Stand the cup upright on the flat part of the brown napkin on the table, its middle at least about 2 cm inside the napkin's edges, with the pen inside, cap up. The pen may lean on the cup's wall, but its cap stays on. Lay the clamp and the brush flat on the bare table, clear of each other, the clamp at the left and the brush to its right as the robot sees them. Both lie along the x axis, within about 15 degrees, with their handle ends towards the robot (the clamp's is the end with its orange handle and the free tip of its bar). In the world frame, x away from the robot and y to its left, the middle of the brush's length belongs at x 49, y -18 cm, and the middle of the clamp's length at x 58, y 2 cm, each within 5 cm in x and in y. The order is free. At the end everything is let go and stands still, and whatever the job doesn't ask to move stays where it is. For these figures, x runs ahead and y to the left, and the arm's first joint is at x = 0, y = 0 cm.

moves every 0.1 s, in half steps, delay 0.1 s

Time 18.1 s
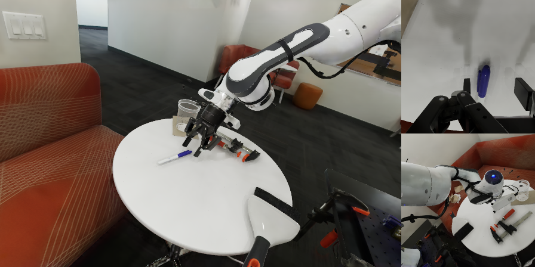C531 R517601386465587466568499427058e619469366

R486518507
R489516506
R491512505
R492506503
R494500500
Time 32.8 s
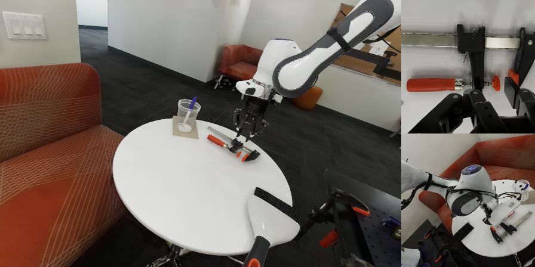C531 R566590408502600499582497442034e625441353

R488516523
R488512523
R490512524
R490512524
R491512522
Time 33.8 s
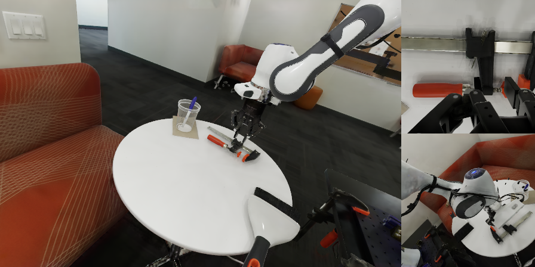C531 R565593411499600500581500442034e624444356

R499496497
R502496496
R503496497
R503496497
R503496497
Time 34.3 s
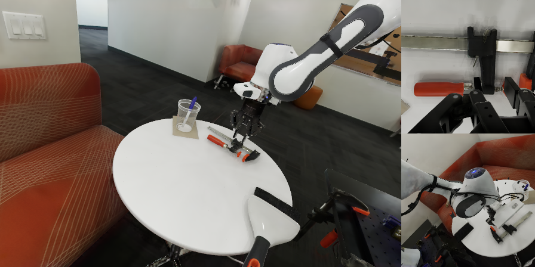C531 R564592411499600500582501442034e624444356

R503496497
R503496497
R503496497
R503496497
R503496497
R503496497
R503496497
R503498497
R503498497
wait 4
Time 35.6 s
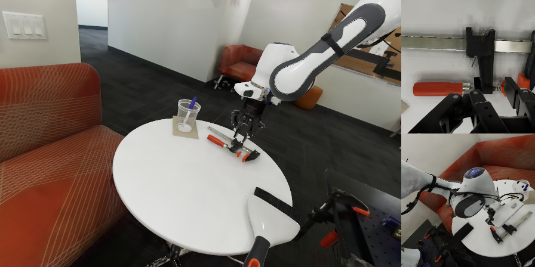C531 R565592410500600500582500442034e624443355

hold
R500512500498500499525
R499522502498498499525
R501544503498498499524
R500564504500496500515
R497574507500496500506
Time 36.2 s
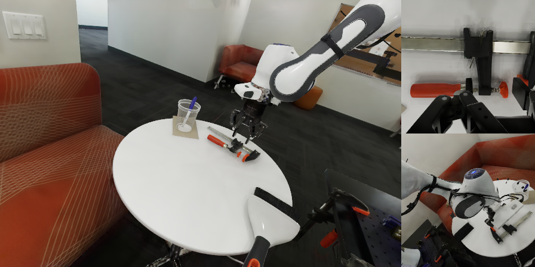C531 R566593410500600500582499442057e623444356

R491576511
R485562515501494503500
R483550519503494503500
R483534519503494503500
R485526520504496502500
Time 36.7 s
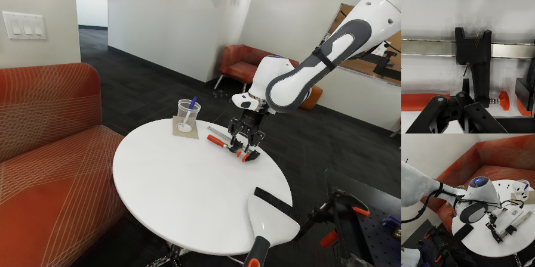C531 R567602409501600498582498442060e621449358

R486520518504496502500
R486518518504496502500
R487518516504496502500
R489520515
R490520513
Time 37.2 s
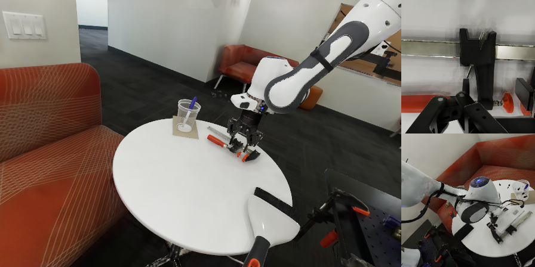C531 R566602410501600499582498443060e621450358

R494516510
R495510507
R497502503
hold
R501494498
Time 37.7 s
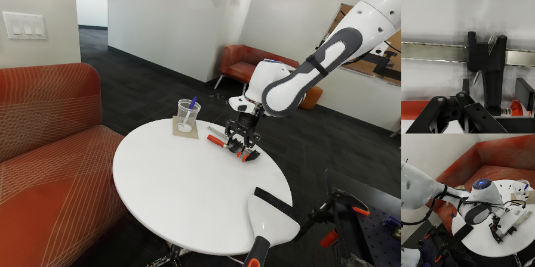C531 R565605411500600500583499445060e620453360

R502494496
R502494496
R502494496
R502494496
R502494496
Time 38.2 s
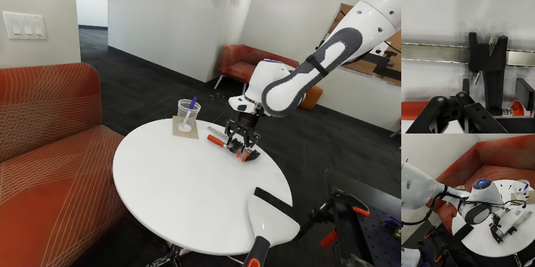C531 R565605412500600500583500444060e620453360

R502494496
R502494496
R502494496
R502496494
R502496494
R502498494
R502500496
hold
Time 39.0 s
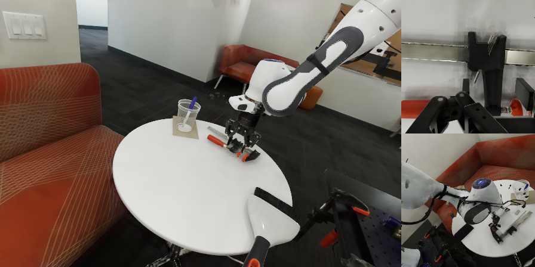C531 R565605411500600500583500444060e620453360

hold
hold
hold
R500500500499500502460
R500500500499500502460
R500500500499500502460
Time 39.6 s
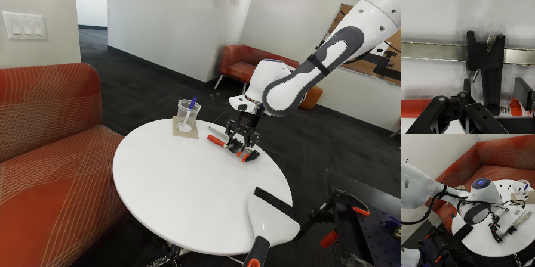C531 R565605411501600500583499444048e620452360

R500500500500500500460
R500500500500500500460
R502500501500500500469
R502492501500500500476
R502486501500500500476
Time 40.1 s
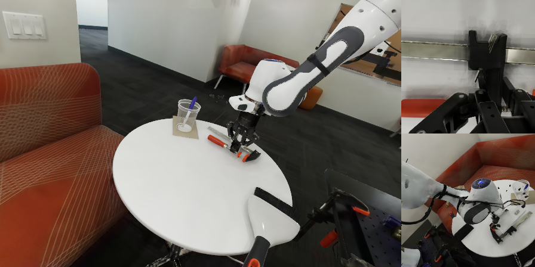C531 R565604411500600500583500444024e620451359

R501466498500502500476
R497448497500506500490
R486432488500522500490
R477422477500536500490
R463432459498560499490
R452444443499578497490
R442460431499594497490
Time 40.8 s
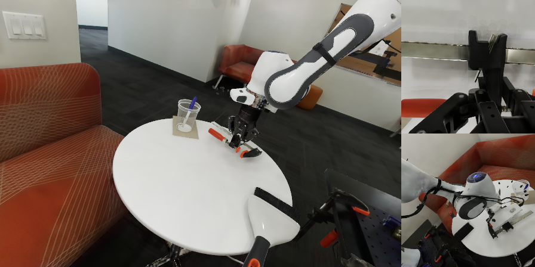C531 R560597406498600499566500425024e619447355

R437472427500602496490
R434478430502606496490
R434478434503608497490
R432478440505610498490
R433476442505610498490
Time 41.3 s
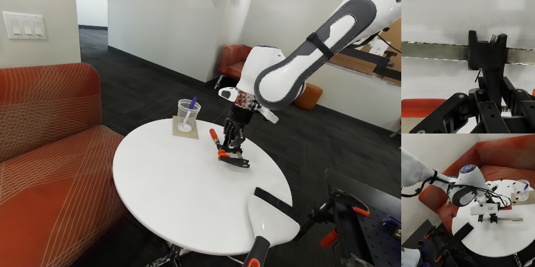C531 R549596392500600498512498401024e609444346

R433476442504610500490
R430476443504610500490
R430476443504610500490
R429478442504610500490
R424478443504610500490
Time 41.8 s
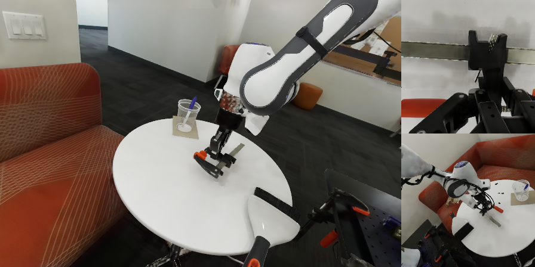C531 R537595378501600498445499417024e599444334

R421478444504610500490
R420480443504610502490
R418482442502610501490
R421490444501606498490
R423496446501602498490
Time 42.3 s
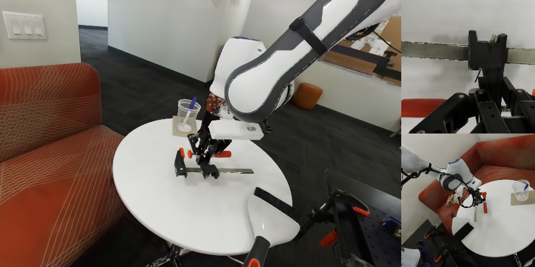C531 R525593365500600500404499472024e591444321

R431510458501586498490
R437524470501572498490
R454536485501548498490
R463544500501530498490
R473542508500516500490
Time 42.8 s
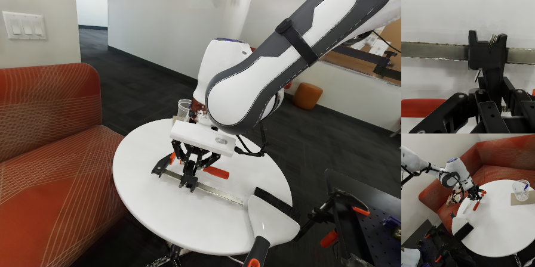C531 R517598355501600500402501521024e585448312

R475538513500508500490
R473526513
R471518514
R471508512
R471504512
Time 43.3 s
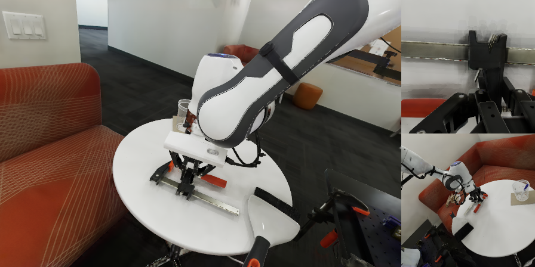C531 R517604355502600499403502524024e583453312

R474500511
R474498511
R474496511
R474496511
R476496512
R479496509
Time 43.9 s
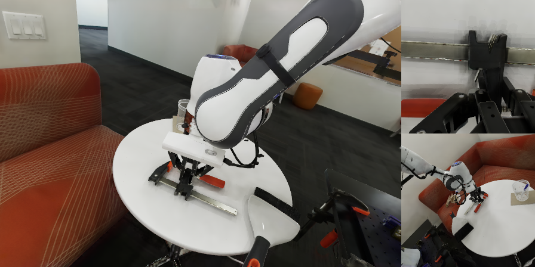C531 R515604356501600499403501525024e582454312

R486498507
R495500502
hold
R503500497
R503500497
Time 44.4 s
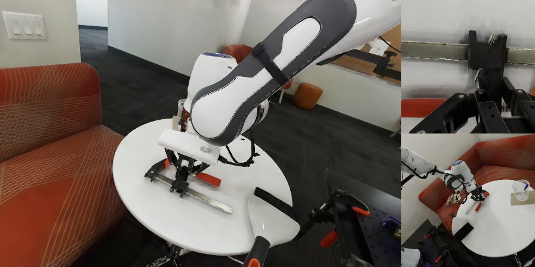C531 R513604357500600500403500525024e582455312

R503498497
R503498497
R502498496
hold
hold
